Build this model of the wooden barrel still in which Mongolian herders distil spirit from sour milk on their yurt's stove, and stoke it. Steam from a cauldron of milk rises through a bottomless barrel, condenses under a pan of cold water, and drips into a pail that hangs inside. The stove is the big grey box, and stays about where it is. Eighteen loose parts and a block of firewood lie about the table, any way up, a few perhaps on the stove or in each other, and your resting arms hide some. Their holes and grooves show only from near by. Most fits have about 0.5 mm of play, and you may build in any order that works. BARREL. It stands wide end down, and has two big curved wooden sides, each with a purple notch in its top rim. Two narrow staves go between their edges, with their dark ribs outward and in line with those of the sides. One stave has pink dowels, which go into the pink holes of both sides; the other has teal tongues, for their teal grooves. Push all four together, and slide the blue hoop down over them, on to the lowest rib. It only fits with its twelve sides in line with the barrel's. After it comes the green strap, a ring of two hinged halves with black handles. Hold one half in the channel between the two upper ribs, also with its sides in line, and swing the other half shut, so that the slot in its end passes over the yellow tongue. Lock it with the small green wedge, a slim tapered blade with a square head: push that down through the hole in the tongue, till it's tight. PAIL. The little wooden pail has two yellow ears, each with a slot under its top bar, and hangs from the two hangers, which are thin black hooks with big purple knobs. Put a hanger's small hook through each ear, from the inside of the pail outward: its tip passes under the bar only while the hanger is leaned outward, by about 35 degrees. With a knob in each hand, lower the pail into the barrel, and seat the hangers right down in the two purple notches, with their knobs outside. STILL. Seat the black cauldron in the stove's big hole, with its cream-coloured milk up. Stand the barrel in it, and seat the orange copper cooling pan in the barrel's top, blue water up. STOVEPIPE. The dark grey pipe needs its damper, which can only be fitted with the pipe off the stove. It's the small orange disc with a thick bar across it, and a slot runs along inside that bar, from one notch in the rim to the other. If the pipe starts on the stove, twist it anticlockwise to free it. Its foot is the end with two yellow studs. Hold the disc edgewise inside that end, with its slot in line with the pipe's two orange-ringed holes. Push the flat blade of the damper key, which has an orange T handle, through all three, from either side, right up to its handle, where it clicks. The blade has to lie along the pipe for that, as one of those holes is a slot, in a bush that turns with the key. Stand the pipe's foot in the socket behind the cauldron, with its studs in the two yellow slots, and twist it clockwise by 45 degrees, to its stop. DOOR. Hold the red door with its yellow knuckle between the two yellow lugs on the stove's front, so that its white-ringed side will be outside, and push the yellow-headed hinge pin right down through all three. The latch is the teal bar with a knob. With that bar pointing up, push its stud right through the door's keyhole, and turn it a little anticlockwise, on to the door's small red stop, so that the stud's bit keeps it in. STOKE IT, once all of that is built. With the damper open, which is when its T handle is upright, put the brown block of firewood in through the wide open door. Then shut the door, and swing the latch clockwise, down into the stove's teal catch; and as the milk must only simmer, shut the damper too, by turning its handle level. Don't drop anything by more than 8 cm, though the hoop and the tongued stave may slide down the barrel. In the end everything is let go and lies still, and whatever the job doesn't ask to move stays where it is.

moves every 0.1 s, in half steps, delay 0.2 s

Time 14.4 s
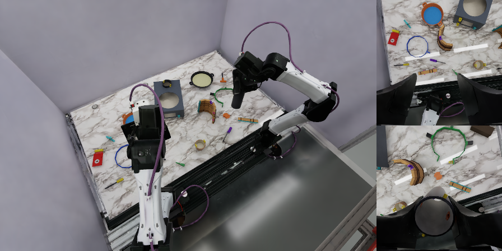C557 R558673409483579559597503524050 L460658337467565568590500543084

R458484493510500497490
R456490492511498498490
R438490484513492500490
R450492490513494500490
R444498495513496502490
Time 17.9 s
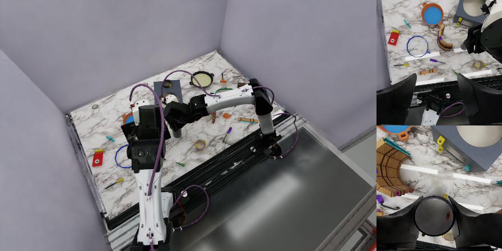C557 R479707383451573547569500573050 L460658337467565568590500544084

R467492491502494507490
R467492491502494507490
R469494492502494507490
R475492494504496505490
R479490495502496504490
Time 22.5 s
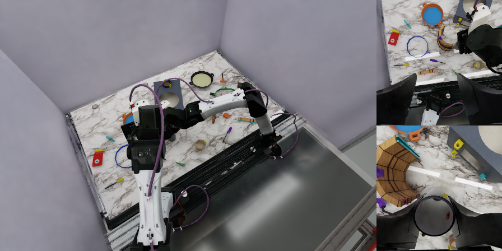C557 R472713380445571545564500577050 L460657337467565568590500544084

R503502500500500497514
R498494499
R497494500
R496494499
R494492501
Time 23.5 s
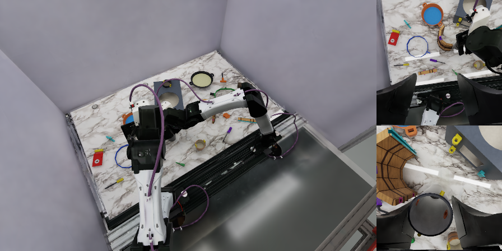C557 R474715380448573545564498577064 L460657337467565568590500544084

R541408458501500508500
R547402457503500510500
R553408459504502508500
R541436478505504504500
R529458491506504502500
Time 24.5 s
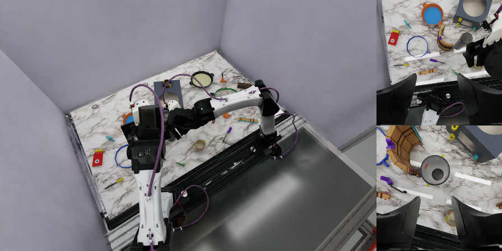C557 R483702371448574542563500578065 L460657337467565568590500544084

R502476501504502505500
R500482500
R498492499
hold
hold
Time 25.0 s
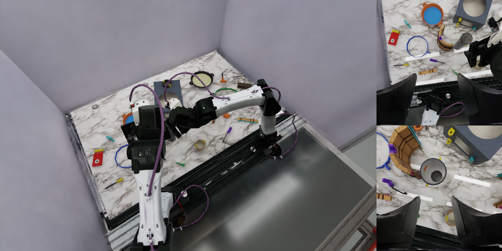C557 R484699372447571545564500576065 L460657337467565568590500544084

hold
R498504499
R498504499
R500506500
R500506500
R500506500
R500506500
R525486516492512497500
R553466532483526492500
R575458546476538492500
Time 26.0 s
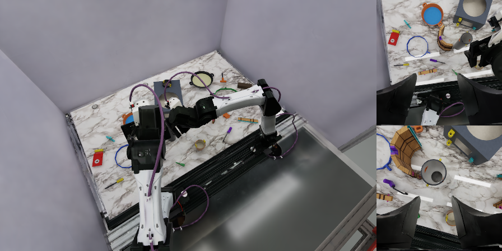C557 R484698372446571545565500576065 L460657337467565568590500544084

R588452556472544494500
R574466545476534495500
R576478539476534492500
R576488532472536491500
R587496540468542489500
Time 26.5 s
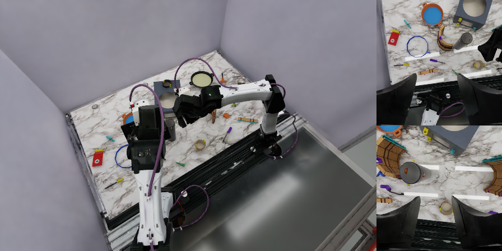C557 R494691380458577548579505561065 L460657337467565568590500544084

R595492546467546491500
R597490547466548492500
R597496540466548492500
R597506534464548491500
R598514533466546489500
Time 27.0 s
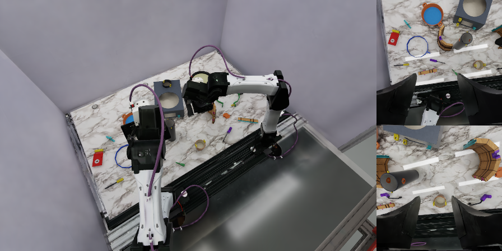C557 R507688389472585545592511537065 L460657337467565568590500544084

R597518530464546488500
R597518527464546488500
R595516526464546491500
R595516523464546491500
R593518522463546493500
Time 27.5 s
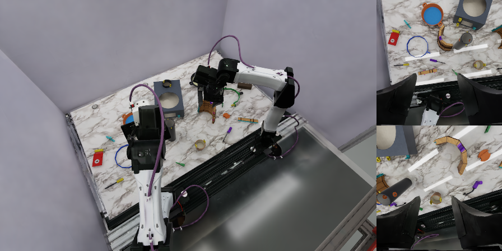C557 R522686399485591538599514506065 L460657337467565568590500544084

R589518521465546494500
R587526517462546494500
R584532515464546495500
R582546514462546497500
R579556514462546497500
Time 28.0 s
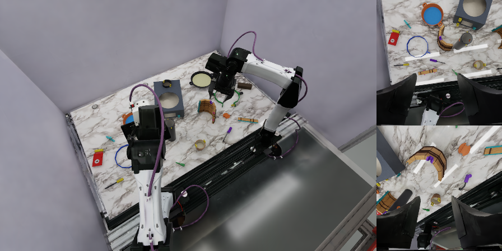C557 R537686408494596526595513473065 L460657337467565568590500544084

R570570510466542499500
R557580507469536502500
R541582505475530504500
R525586503480522507500
R514590505484518508500
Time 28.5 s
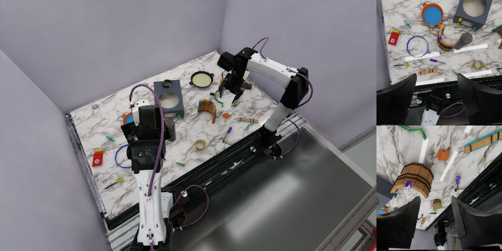C557 R552697414503599510584503445065 L460657337467565568590500544084

R510594503487514508500
R503574502491512508500
R502566501492510507500
R500560500492508507500
R504560498491508506500
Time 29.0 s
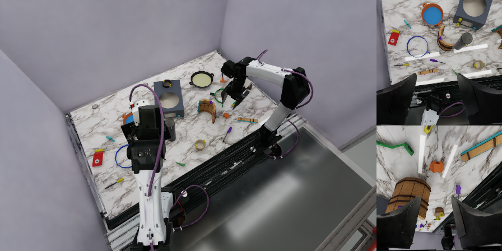C557 R556711415503600504578501437065 L460657337467565568590500544084

R506558495489508504500
R505552494489506502500
R504548491489504502500
R506544489487504500500
R510544487487504500500
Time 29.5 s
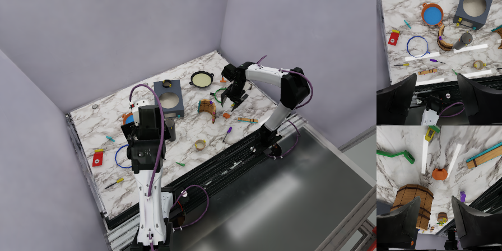C557 R556718417500600506576503435065 L460657337467565568590500544084

R511542486487504500500
R512544484486504499500
R510538483486504499500
R508532483486504499500
R509528482486502499500
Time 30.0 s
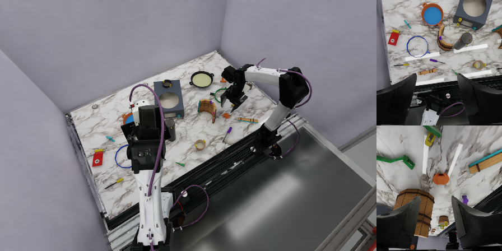C557 R556722418500600506575504434065 L460657337467565568590500544084

R510526480486502499500
R510526480486502499500
R511526478486502499500
R510522480488502499500
R505512486493500500500
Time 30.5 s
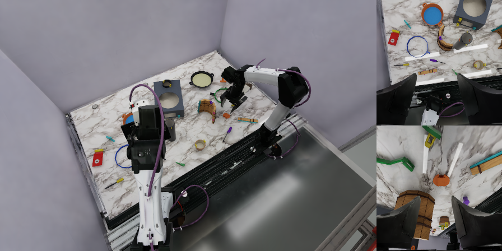C557 R556723418500600504574503433065 L460657337467565568590500544084

R499502494
hold
hold
hold
hold
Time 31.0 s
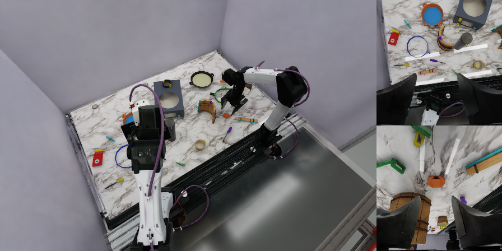C557 R557725416500600500574500432065 L460657337467565568590500544084

R500510503
R500522503
R500532503
R502538501
R500526503
R499518504
R498512506
R499514504
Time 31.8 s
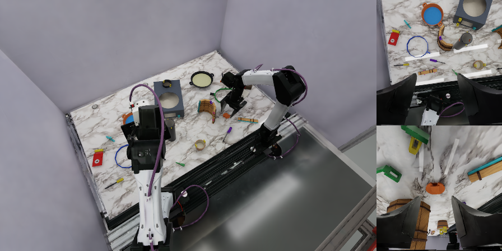C557 R557731415500600499574499432065 L460657337467565568590500544084

R502516501
R502516501
R502516501
R500516500
R500516500
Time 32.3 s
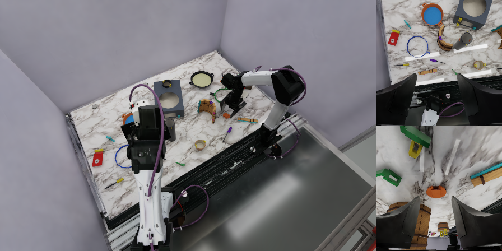C557 R557733416500600499574500432065 L460657337467565568590500544084

R501516498
R500516500
R500512500
R500508500
hold
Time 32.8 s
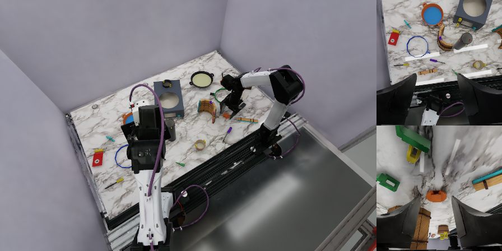C557 R557736416500600499574500432065 L460657337467565568590500544084

hold
hold
hold
R501502498
R501504498
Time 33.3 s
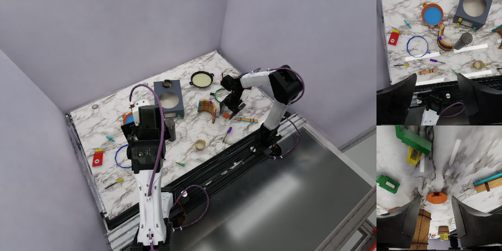C557 R557736416500600500574500432065 L460657337467565568590500544084

R501504498500500500465
R502502501500500500465
R502500501500500500474
R499500502500500500490
R499500502500500500490
R499500502500500500490
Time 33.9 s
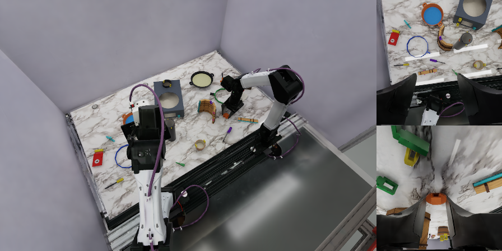C557 R557737416500600500573500432040 L460657337467565568590500544084

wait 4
R499476494500508500490
R498452486500518500490
R498452483502524501490
R497456480503530502490
R493468482505530504490
R495482476502530501490
R502490474498526499490
R504492478498520499490
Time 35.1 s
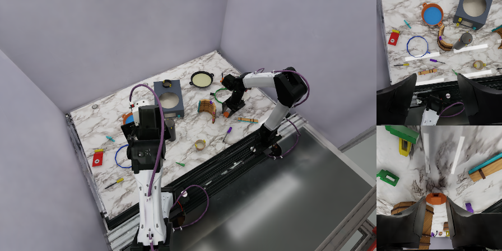C557 R556732414499600501565502424040 L460657337467565568590500544084

R504490485500514500490
R504490488500508500490
R504490488
R504490488
R503492490
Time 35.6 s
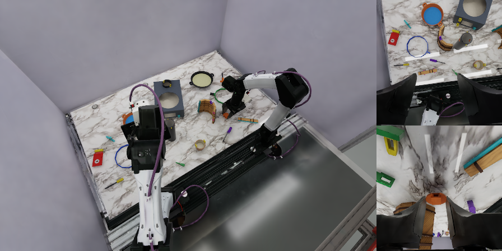C557 R556733413499600501558501418040 L460657337467565568590500544084

R503494492
R504500495
R502502497
hold
hold
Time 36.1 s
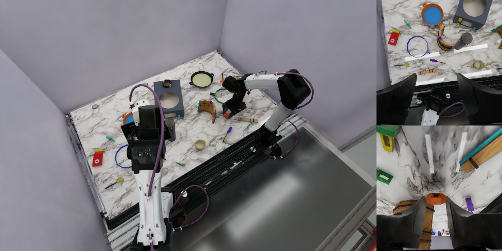C557 R556731411499600501557501418040 L460657337467565568590500544084

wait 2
R499508502
R499516502
R500522500
R498524503
R492524507
R490520510
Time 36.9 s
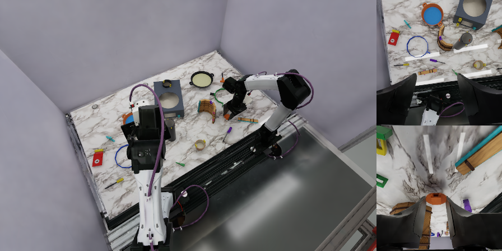C557 R558733410500600499556500417040 L460657337467565568590500544084

R492520511
R493520512
R494518511
R496514509
R496510509
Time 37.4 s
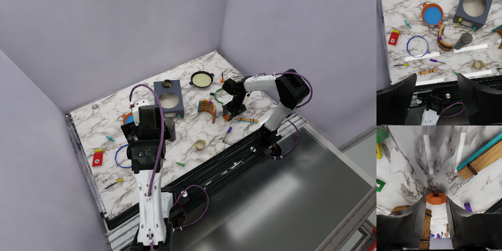C557 R557735410500600500557500418040 L460657337467565568590500544084

R496508509
R496508509
R496508509
R497508508
R498504506
hold
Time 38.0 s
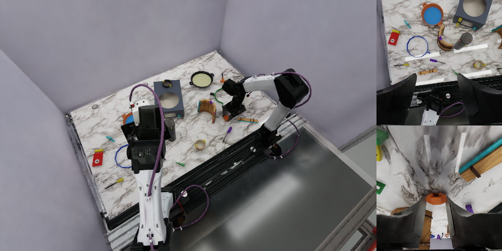C557 R557736411499600500557500418040 L460657337467565568590500544084

hold
hold
hold
R501500498500498500516
R501500498500498500516
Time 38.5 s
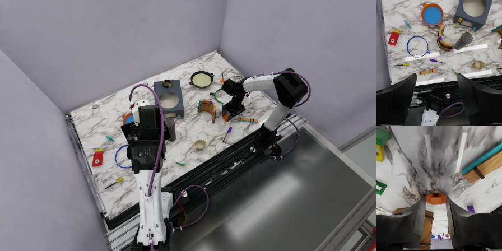C557 R556737411499600501557501418040 L460657337467565568590500544084

R501500498500498500514
hold
hold
hold
hold
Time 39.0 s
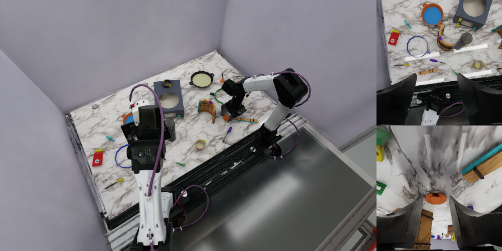C557 R556737411499600501557501418055 L460657337467565568590500544084

R500494500
R500488500
R500482500
R500478500
R500470500
R498464503
R495438506
R492416507
R492424507
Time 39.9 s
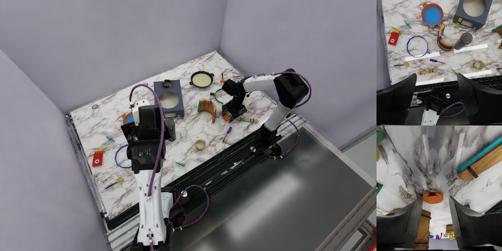C557 R557736410500600499557499418055 L460657337467565568590500544084

R499446502
R505472496
R505484496
R500484500
R498484503
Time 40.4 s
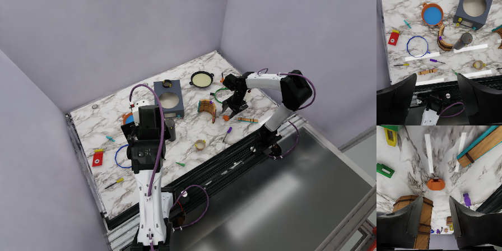C557 R557728411499600501558501418055 L460657337467565568590500544084

R495484504
R495486506
R498490503
R499496502
hold
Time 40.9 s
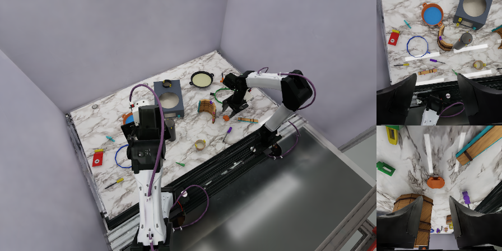C557 R557726411499600500558501418055 L460657337467565568590500544084

hold
hold
R499500502504486501500
R497500500506472502500
R497500500509458502500
R496500502510450503500
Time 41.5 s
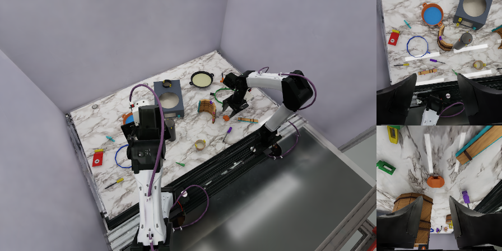C557 R557726411499600500559501419055 L460657337467565568590500544084

R494500505513444502500
R492500507515442504500
R492500507515440504500
R491500508518440503500
R491500508518440503500
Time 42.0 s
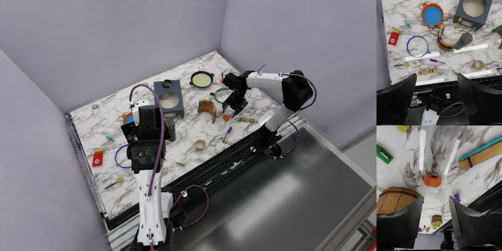C557 R557725409498600502578503438055 L460657337467565568590500544084

R491502508518440503500
R493502510517442500500
R494504508517442500500
R492504507517442500500
R491504508519442502500
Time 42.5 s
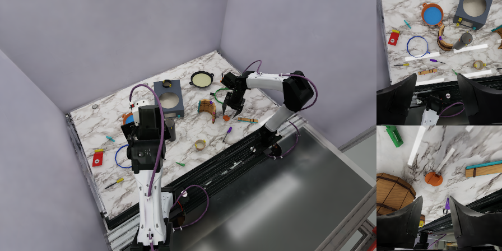C557 R557725409495600507594507467055 L460657337467565568590500544084

R493504510520442500500
R494504508518442499500
R495506506518442499500
R496508505518442499500
R495508506518442499500
